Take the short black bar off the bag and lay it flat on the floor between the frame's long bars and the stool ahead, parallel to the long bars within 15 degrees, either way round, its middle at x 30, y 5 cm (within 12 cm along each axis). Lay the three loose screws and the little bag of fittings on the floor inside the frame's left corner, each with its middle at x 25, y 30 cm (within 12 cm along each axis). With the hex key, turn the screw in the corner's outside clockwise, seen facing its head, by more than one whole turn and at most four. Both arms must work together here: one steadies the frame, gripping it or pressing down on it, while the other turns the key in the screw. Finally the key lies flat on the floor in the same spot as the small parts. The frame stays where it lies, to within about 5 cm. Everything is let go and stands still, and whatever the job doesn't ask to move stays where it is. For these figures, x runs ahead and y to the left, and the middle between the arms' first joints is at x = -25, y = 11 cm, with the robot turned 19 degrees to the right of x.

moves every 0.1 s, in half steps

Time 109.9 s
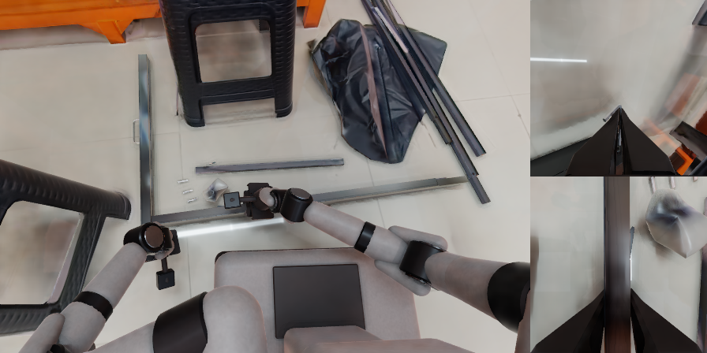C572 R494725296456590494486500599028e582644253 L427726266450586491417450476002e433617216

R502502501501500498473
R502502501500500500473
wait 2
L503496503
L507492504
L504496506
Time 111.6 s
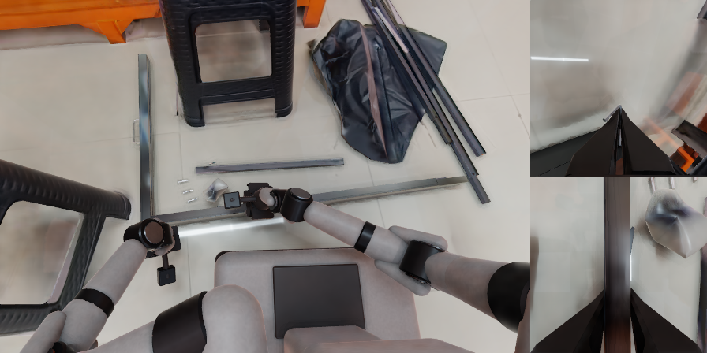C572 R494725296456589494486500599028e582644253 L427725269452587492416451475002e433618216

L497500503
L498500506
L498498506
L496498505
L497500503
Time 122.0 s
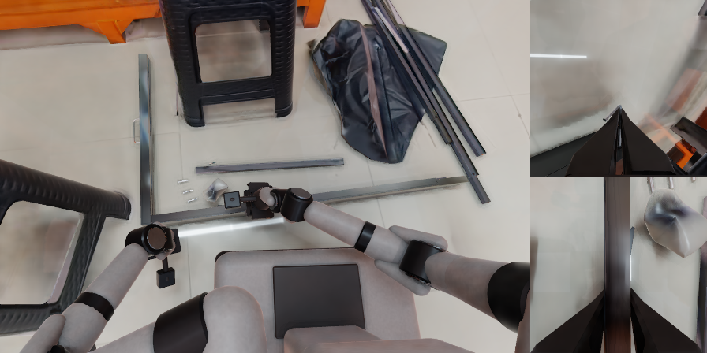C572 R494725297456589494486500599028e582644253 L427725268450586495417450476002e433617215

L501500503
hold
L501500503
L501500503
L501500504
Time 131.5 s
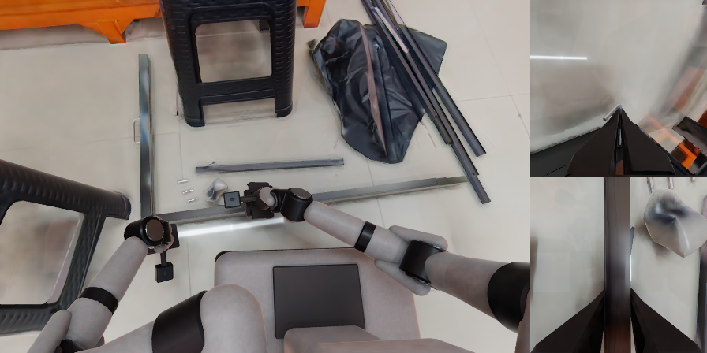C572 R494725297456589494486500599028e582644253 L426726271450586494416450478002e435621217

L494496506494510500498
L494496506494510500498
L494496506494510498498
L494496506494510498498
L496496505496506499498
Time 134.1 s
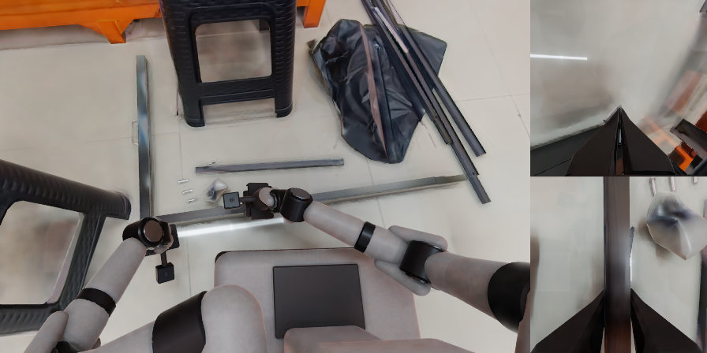C572 R494725296455589493485500599028e582644253 L426725270451587491417451474002e434619216

L506496489491496497498
R503502503 L506500496
R503502505 L504504501
R503500505 L503508505
R503500505 L499506504
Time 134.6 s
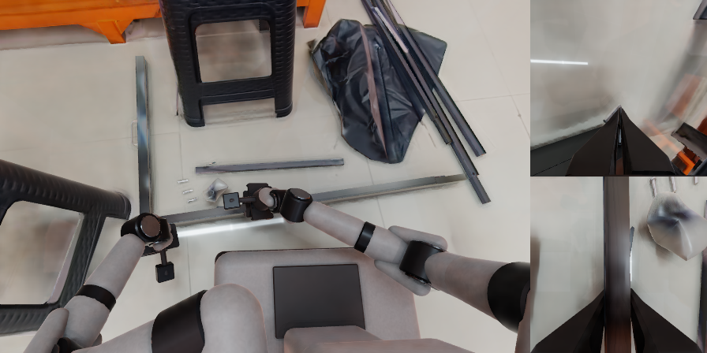C572 R494725296455589493485500599028e582644253 L426725269452587488417451475002e434620217

L502506501
L500504500
L501504498
L501504498
L501504498
L501504498
L501504498
L498502499
L496500499
L500500500
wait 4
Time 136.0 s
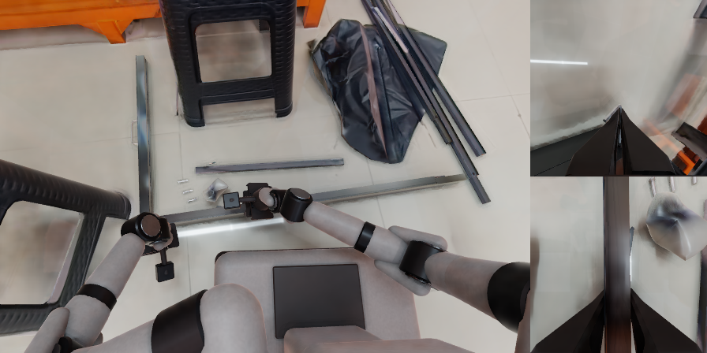C572 R494725296455589493486500599028e582644253 L426725270452587488417450475002e434620217

L501500503
hold
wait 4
L502500501
L501500503
hold
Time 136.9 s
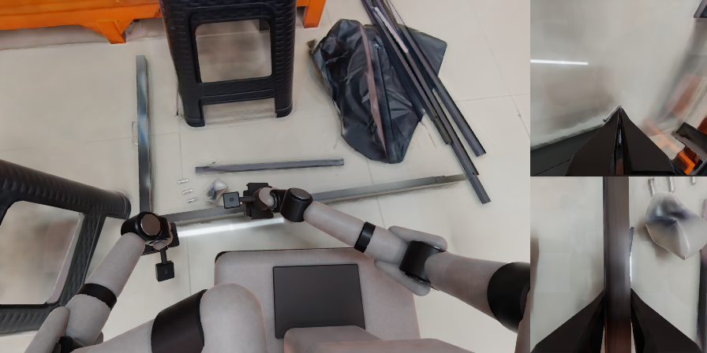C572 R494725296455589494486500599028e582644253 L426725270452587488417450475002e435620218

hold
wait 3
L501500503
L497500503500506500498
L494500504500512500498
L492500504502516501498
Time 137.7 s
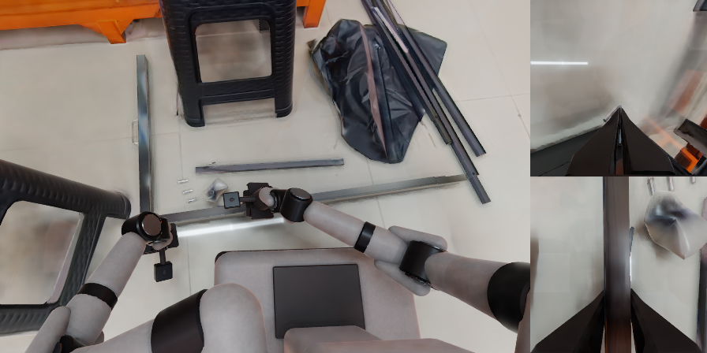C572 R494725296455589494486500599028e582645253 L426725271451587490416450480002e435620218

L491498503502516501498
L493498502500516500498
L492498504500516500498
L495500503502508501498
hold
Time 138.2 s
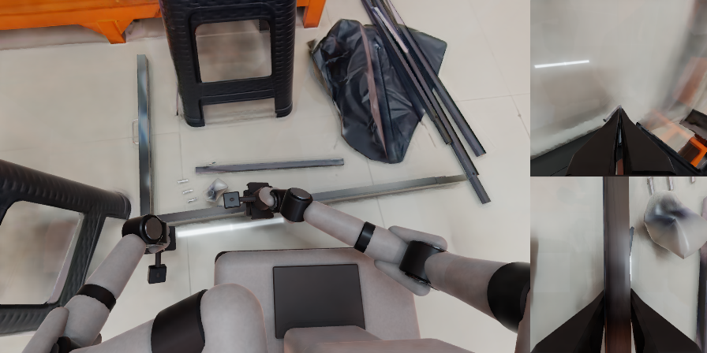C572 R494725297455589494486500599028e582644253 L424725271450587495414450489002e434619218

hold
hold
hold
hold
hold
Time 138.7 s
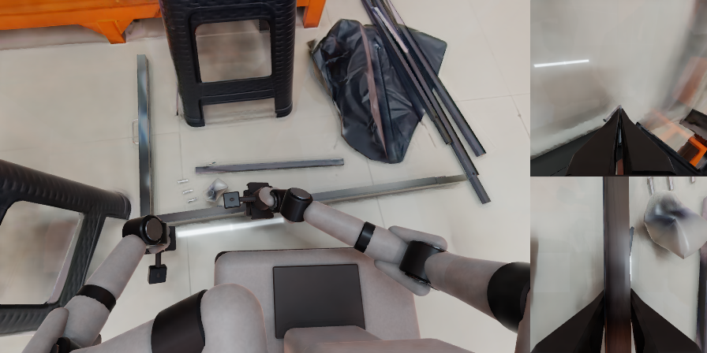C572 R494725297455589494486500599028e582644253 L424726271450587496414450488002e434619217

hold
L500500500
L501498503498500499498
L501498504
L498498506496498499498
L500498506
L500498506
L499498504
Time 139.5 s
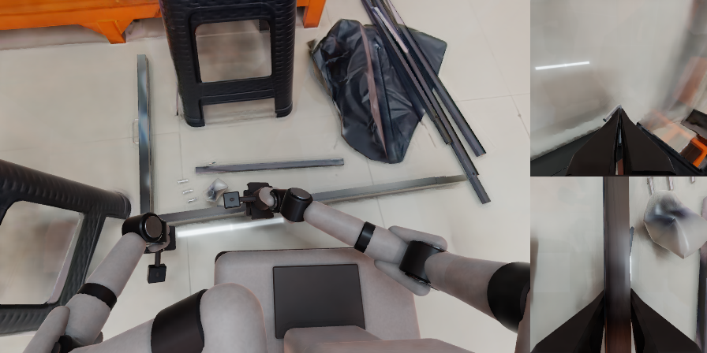C572 R494725297455589494486500599028e582644253 L424725271450587494414450490002e434620218

L499498504
L499498504
L499498504
L499498504
L499498504
L499498504
L499500504504496514498
L499500504506494525498
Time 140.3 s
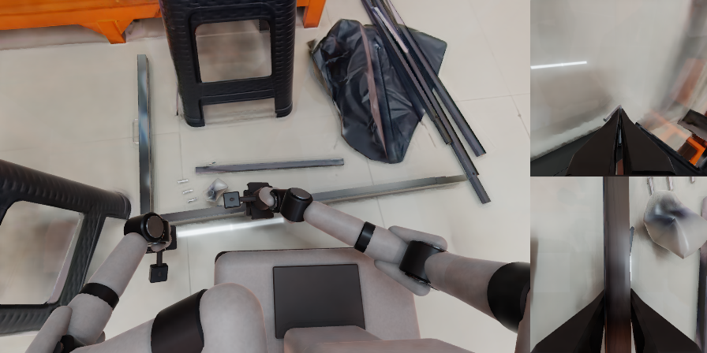C572 R494725297455589494486500599028e582644253 L424725271446584493417446487002e435621218

L499500502507492530498
L500500500507492530498
L501500498506494532498
L500500500506494532498
L500500500502496518498
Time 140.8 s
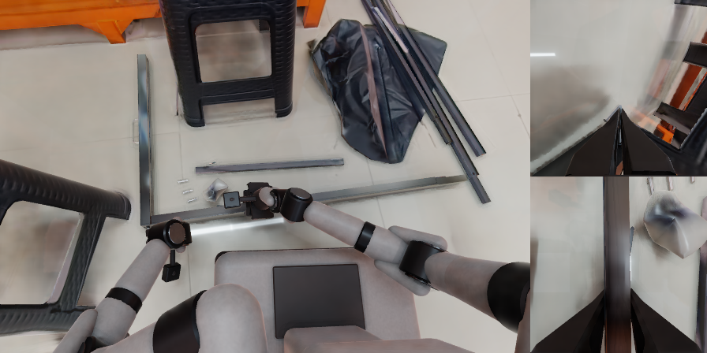C572 R494725297455589494486500599028e582644253 L424726271427568493434428479002e439629216

L500500500500498506498
hold
hold
L498500493504504501498
L498502487506508502498
L499502483507510504498
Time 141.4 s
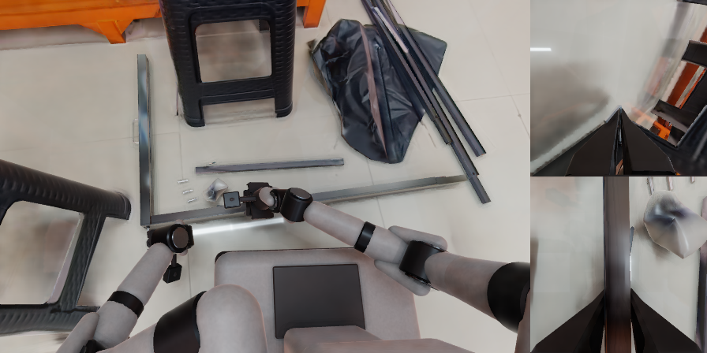C572 R494725297455589494486500599028e582644253 L425726271426567498435428477002e439629214

L499504478505510504498
L496504480501506503498
L497502484
L505502491
L513502498
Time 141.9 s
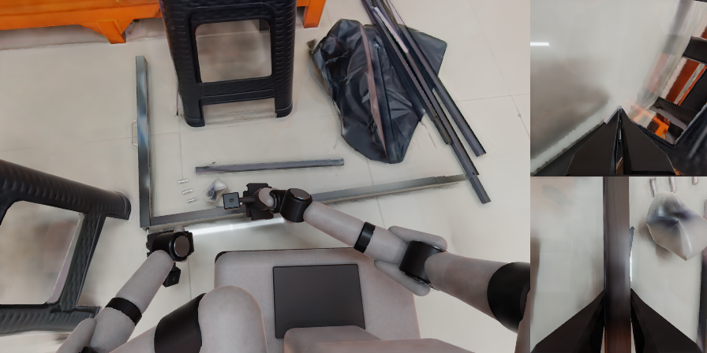C572 R494725296455589493486500599028e582644253 L424726270425566502435427477002e438627213

L511502499
L508502496
L508502496
L508502496
L508502496
L508502496
L508502496
L508504496
L503500499
L500498500
L500500500500500500498
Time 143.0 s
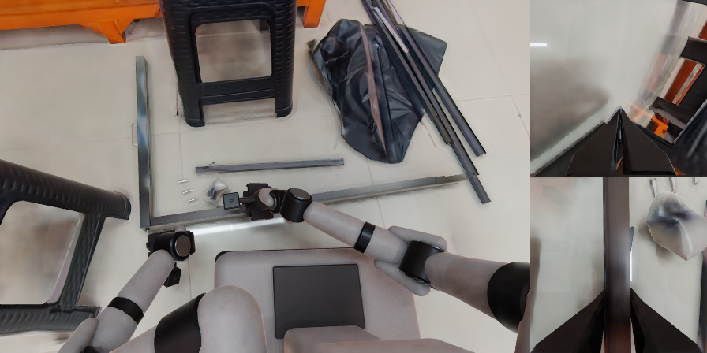C572 R494725296455589493486501599028e582644253 L424726270424565501436426477002e439628213

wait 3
L500500494
L499500489500504500498
L503500486
L504502482500504500499
R501502504 L503502486
R502500507 L503502491
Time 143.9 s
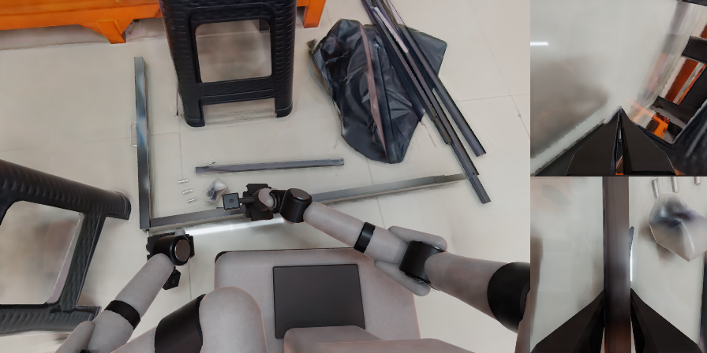C572 R494725295456589492485501599028e582644253 L425725269425566503435427478002e438626212

R504502506 L503502492
R503502505 L503502492
R502500507 L503502492
R501500509 L502502494
R502500507 L503502497
R502502507 L501502496
R502500507
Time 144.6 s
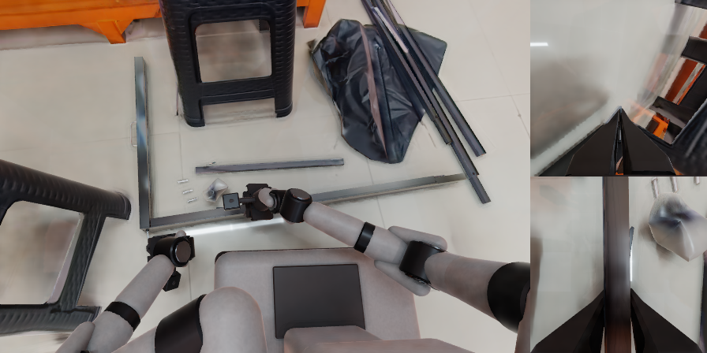C572 R494725295455589493485501599028e582645253 L425726268425566503435427479002e438626212

R503500505
R503500505
R501500504
hold
R501500504
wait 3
L497498503
L495496503
L495498503
L496500505
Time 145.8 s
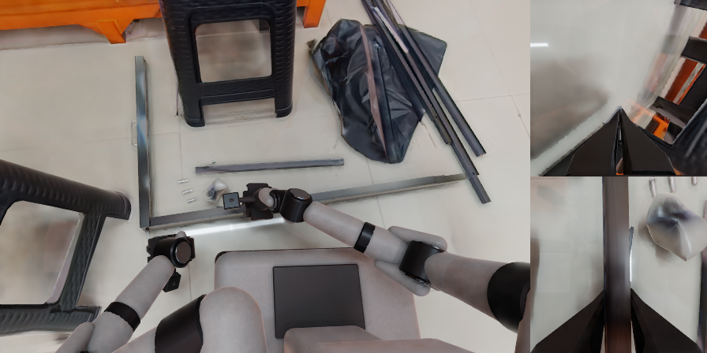C572 R494725296455589493486500599028e582645253 L425726267424565503436426479002e437626211

L499500504
L496498505
L497498508
L497498508
L497498508
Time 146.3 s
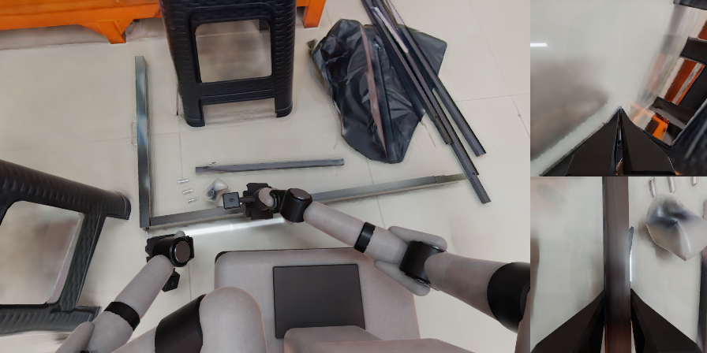C572 R494725296455589493486500599028e582645253 L424726268424565503436426479002e438626212

L499498508
L499500508
L497500508
L497500508
L497498508
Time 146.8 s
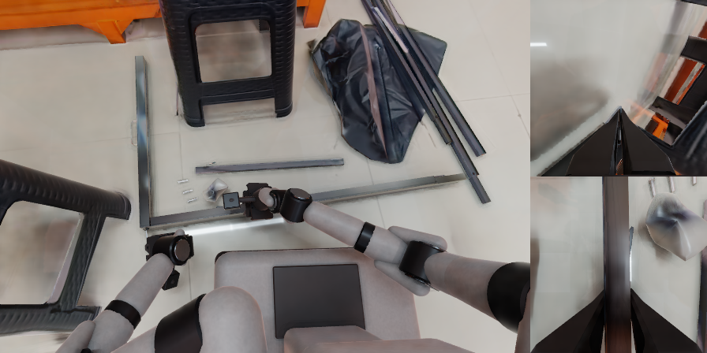C572 R494725296455589493486500599028e582645253 L424726269424565503436426478002e438627212

L500498506
L500498506
L497500508
L497500508
L500500500
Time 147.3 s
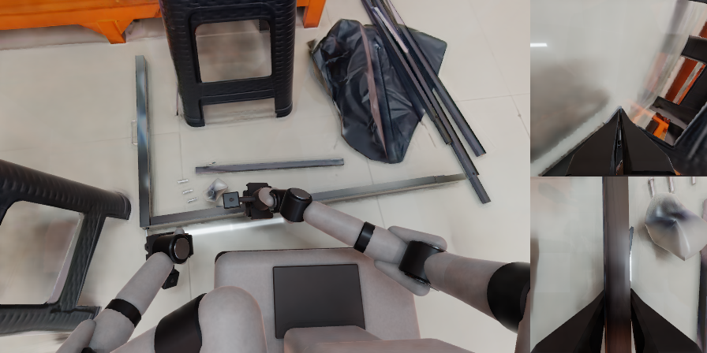C572 R494725296455589494486500599028e582645253 L423726269424565503436426479002e438627212

L500500500
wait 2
L502500501
L504498501
L504498501502502501498
L506496502
L504496501
hold
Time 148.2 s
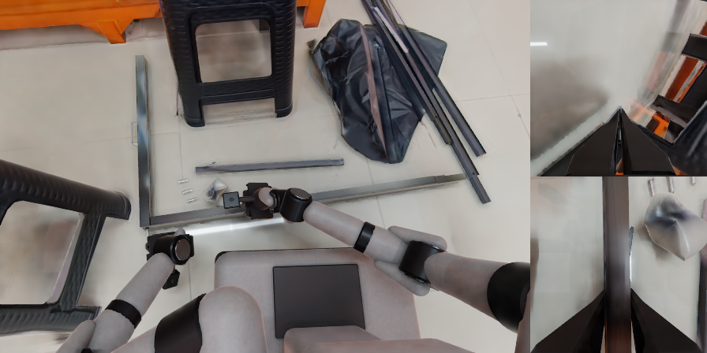C572 R494725296455589494486500599028e582645253 L424726269424565504436426479002e438627212

hold
hold
L504500501
L504500501
hold
hold
hold
hold
L501500498
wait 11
L499500502
L499502502
hold
hold
hold
hold
hold
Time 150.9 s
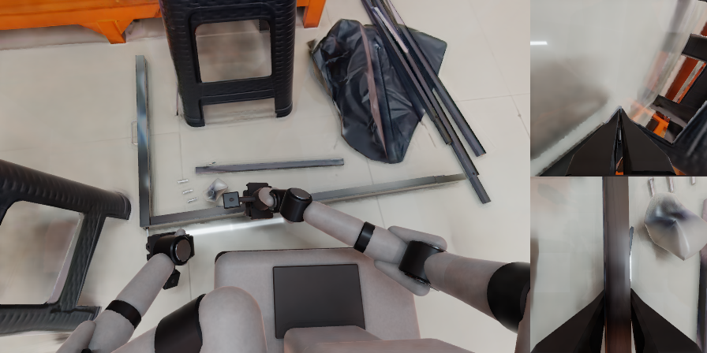C572 R494725296455589494486500599028e582645253 L424726269424565504436426479002e438627212

hold
hold
L499498504
L501498504
L501498504
L501498503
L499496504
L499498504
L501498503
L501498504
L499498502
hold
L500498500
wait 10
L501500498
L499498497
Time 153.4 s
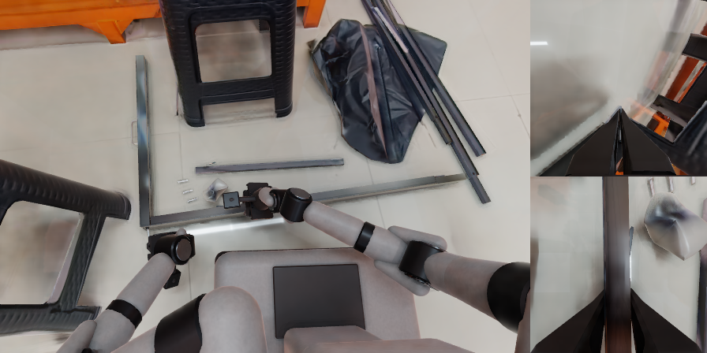C572 R494725296455589494486500599028e582645253 L425726270424565504435427479002e438627212

hold
L497500497
L499502496
L499502497
L497502497
L499502497
hold
L498500499
L496500501
L496502501
L496500501
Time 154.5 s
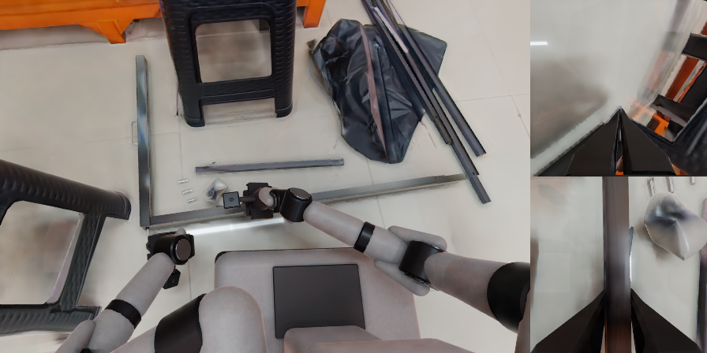C572 R494725296455589494486500599028e582645253 L425725270424565504436426479002e438627212

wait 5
L499502502
L501502503
hold
hold
hold
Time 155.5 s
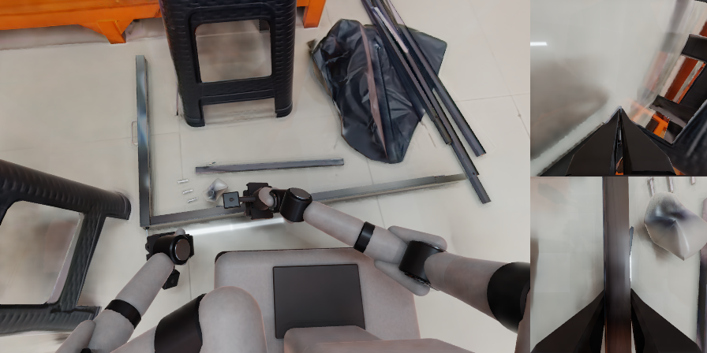C572 R494725296455589494486500599028e582645253 L424725269424565504436426479002e438627212

hold
hold
hold
hold
hold
L501500503
L501500504
L503500505
L503498505
L503500503
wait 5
L499498502
L497496501
L497494501
L499494502
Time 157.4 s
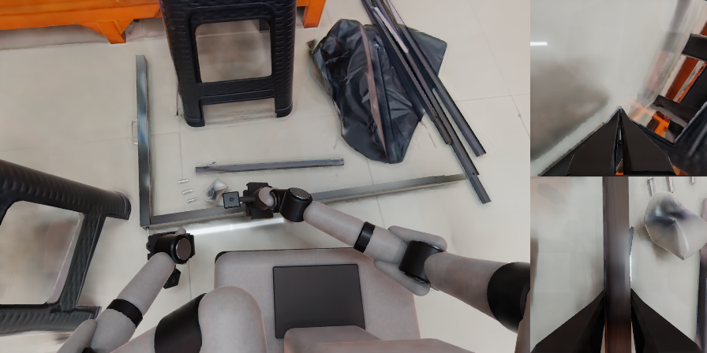C572 R494725297455589494486500599028e582645253 L425726270424565504436426479002e438627212

L502496501
L502496501
hold
L502498501
hold
hold
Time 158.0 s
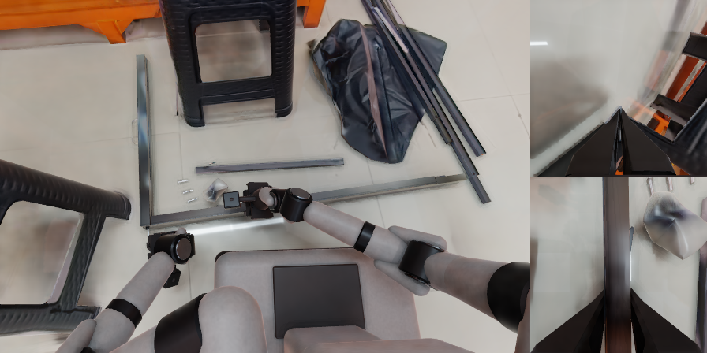C572 R494725297455589494486500599028e582644253 L425725270424565504435427479002e438627212

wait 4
L498498499
hold
L496500499
L494502498
L494502498
L495502496
L497502497
L497502497
hold
hold
hold
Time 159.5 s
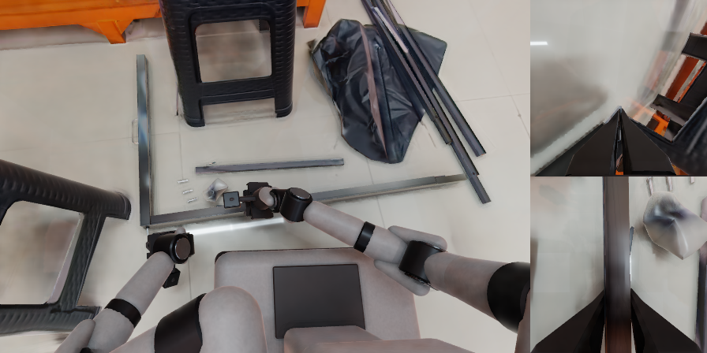C572 R494725297455589494486500599028e582644253 L424725270424565504436427479002e438627212

hold
hold
hold
L501502498
L501504498
L502504501
L503504499
L504502501
L504502501
L504502501
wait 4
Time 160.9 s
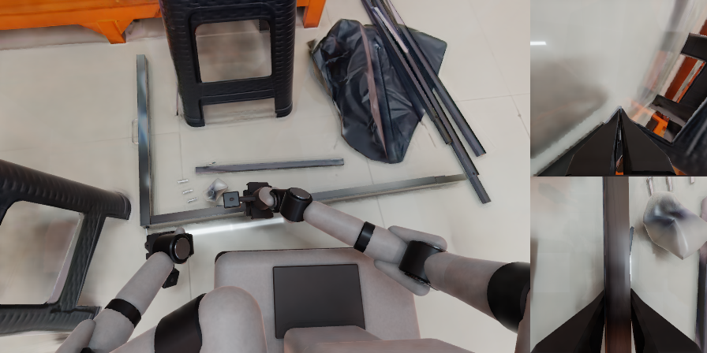C572 R494725297455589494486500599028e582644253 L424725270424565504436426479002e438627212

L503500503498492499498
L507498504496486499498
L511496504495484496498
L509496505495484496498
L503496503496490499498
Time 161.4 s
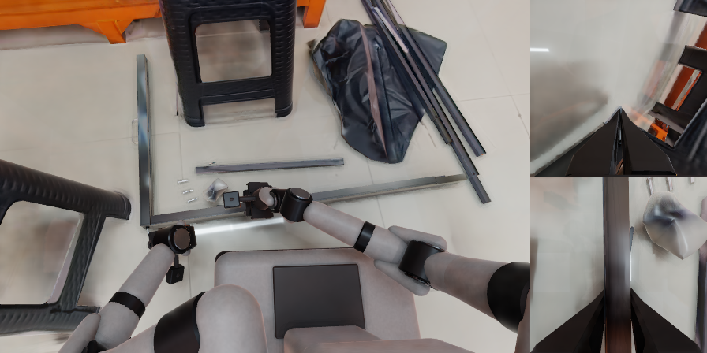C572 R494725297455589494486500599028e582644253 L426726270425566494437427475002e440629214

L501496504
L501496504
L501496504
L501498504
L499498504
L499496504
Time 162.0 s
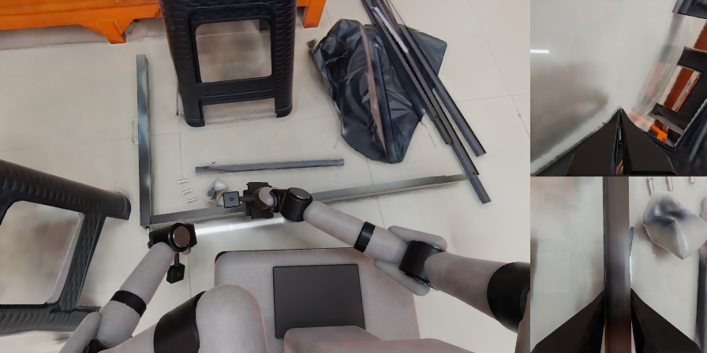C572 R494725297455589494486500599028e582644253 L426726270425566493437426475002e440630215

L499496504
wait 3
L497496501
L497496501
L499496502
L498496499
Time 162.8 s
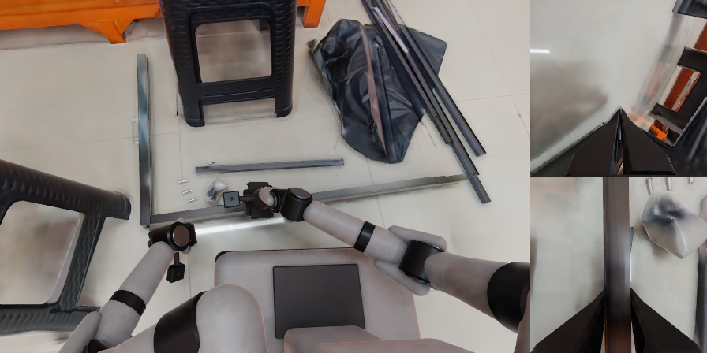C572 R494725297455589494486500599028e582644253 L426725270426567492437427474002e440630215

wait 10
L503502499
hold
L504504499
L504504499
L504504499
L506504500
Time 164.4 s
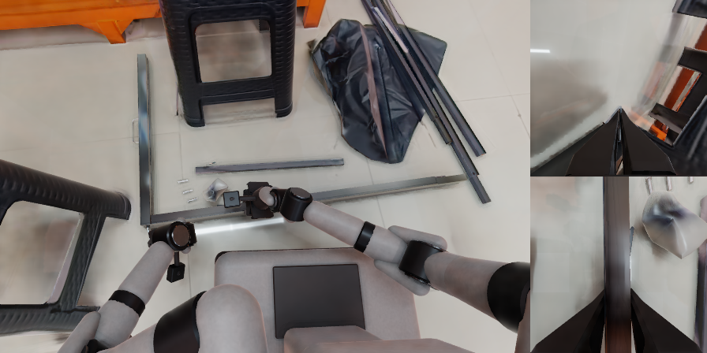C572 R494725297455589494487500599028e582644253 L426725271426567493437427474002e440629215

hold
hold
hold
hold
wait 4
L499500504
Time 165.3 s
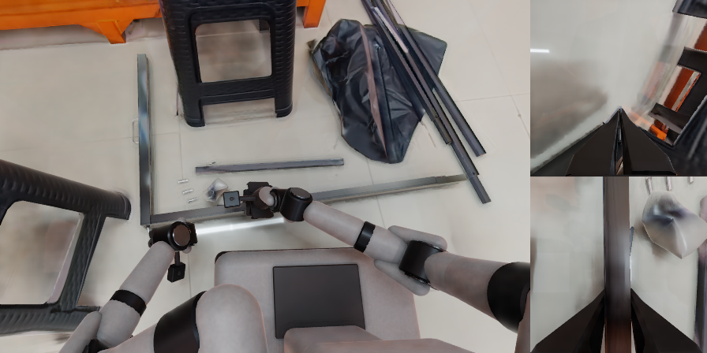C572 R494725297455589494487500599028e582644253 L426725271426566492437427474002e440630215

L501500503
L501500503
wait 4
L499502502
hold
L499500502500506500498
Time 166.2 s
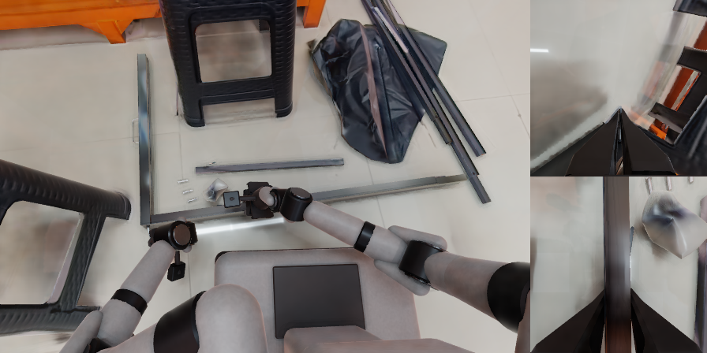C572 R494725297455589494487500599028e582644253 L426725271425566493437426475002e440630215

L497500503498512499498
L495500503496514499498
L495500503496514499498
L495500503496514499498
L495500503495516496498
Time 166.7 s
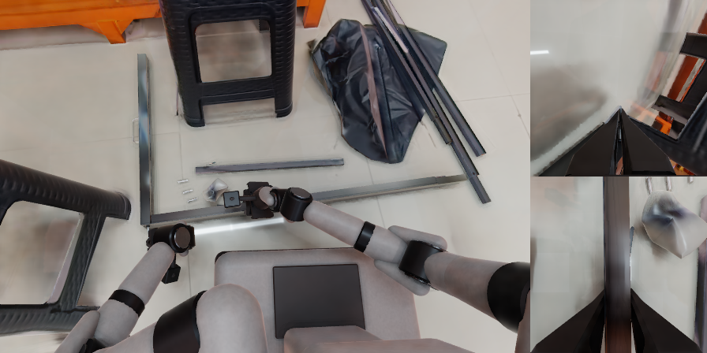C572 R494725297455589494487499599028e582644253 L424725272424565500435425485002e439628215

L495498503495516496498
L496498499494514498498
L498500499498508499498
hold
hold
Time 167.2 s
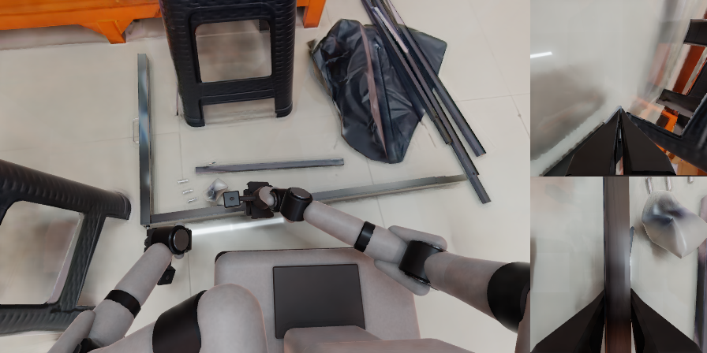C572 R494725297455589494487499599028e582644253 L424724272425566504434425492002e438627216

hold
hold
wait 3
L501500503497500508498
L500500506495498515498
L499498508495498528498
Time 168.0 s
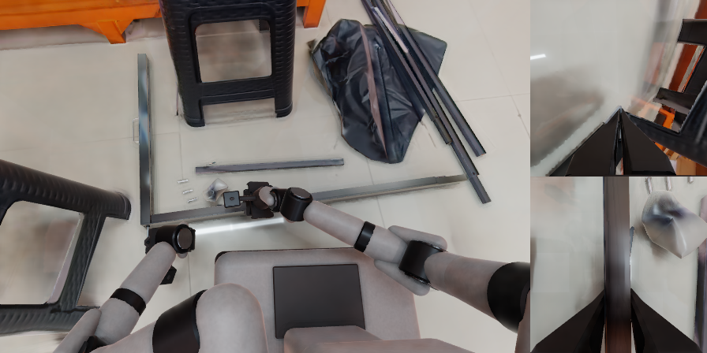C572 R494725297456589494487499599028e582644253 L423724272420560503440420494002e440629216

L497498509496500537498
L497498508497500535498
L499498508497498527498
L501498504499498515498
L500498506
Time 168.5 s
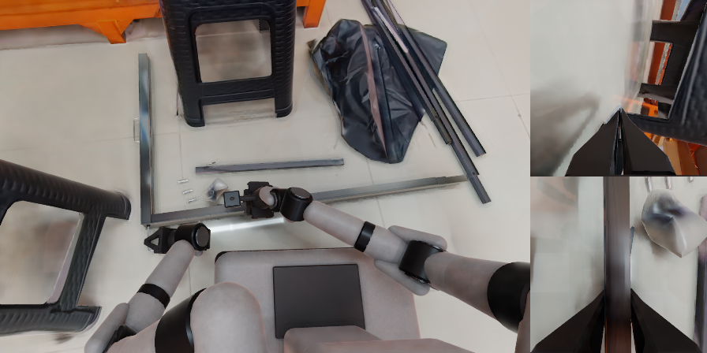C572 R494725297456589495487499599028e582644253 L423724272408540501460409496002e447638218

L499500504
L501500504
L499498504
L499498504
hold
L499500504
L499500504
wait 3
L499500502500500500527
L499500502500500500527
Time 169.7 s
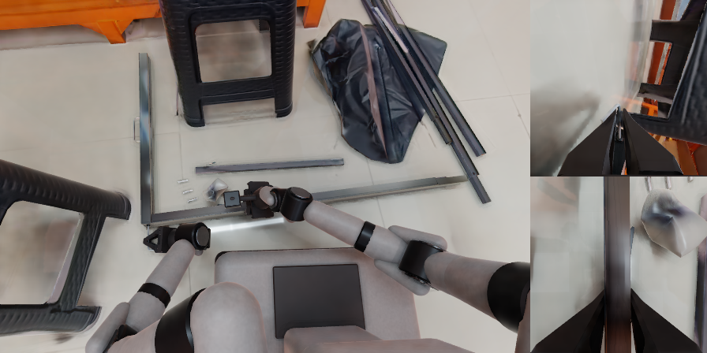C572 R494725297456589495487499599028e582644253 L423723273408540501460408496017e447638218

L499500502500500500520
L499502496
hold
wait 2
L502500494500498487500
L505500491501498477500
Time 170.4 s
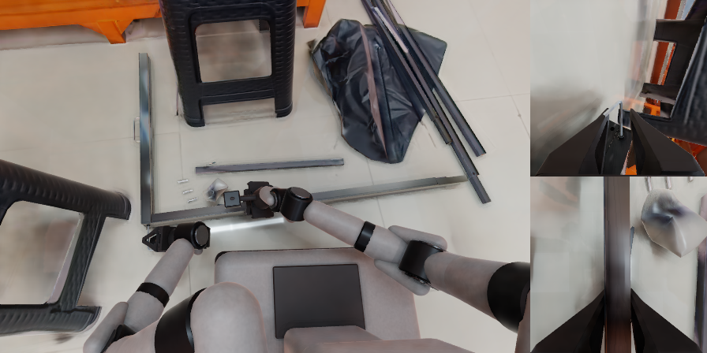C572 R494725297456589495487499599028e582644253 L424724273410543501457410496028e447637219

L501498492503496461500
L499504489503494446500
L496500494503494442500
L496500494502494444500
L500500494500494443500
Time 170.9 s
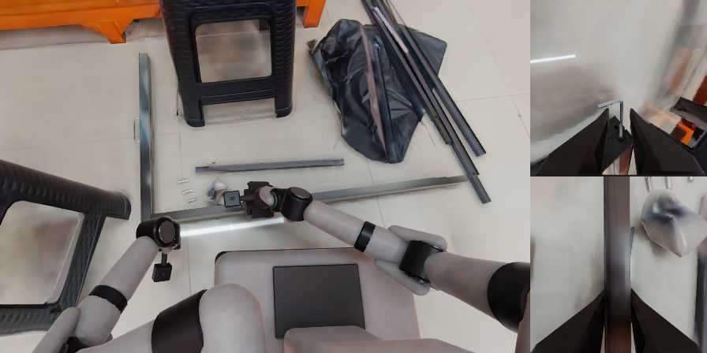C572 R494725297456589495487499599028e582644253 L425725273439579500421439490028e436622217

L502500494500496443500
L500500494500496443500
L497502491500496443500
L501502492498496442500
L500502494498498442500
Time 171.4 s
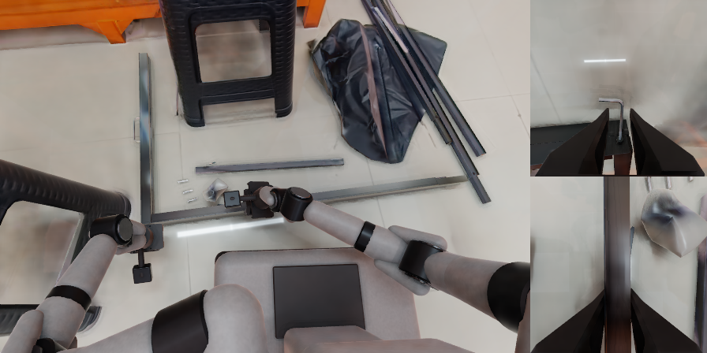C572 R494725297456589495487499599028e582644253 L426725272494600500401494487028e432614218

L501500498500498449500
L506496508503498459500
L505496510503500478500
L504498508
L508502501
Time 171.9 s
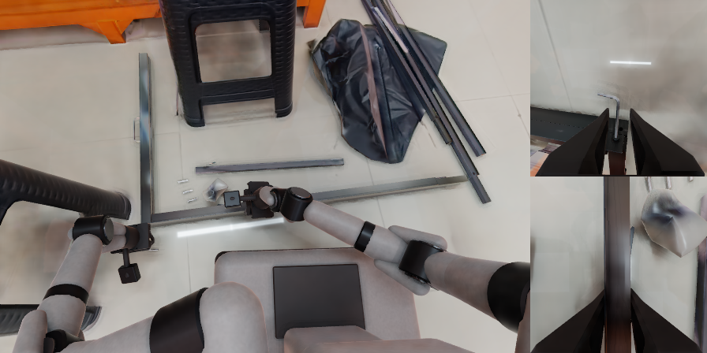C572 R494725297456589495487499599028e582644253 L426725273517599502402517486028e434618220

L504502499
hold
hold
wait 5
L502498501
L502498501500500500472
